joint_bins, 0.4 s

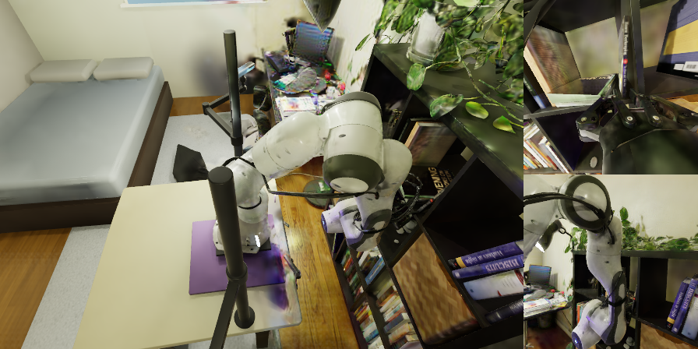R joints -47 35 31 -147 156 99 -5, 590 -31 380, 100 6 0, 6 -98 -19, 34. Camera -35 -528 1156, 8 69 -72, 99 -12 0

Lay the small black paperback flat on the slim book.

123 133 132 136 124 133 125 96
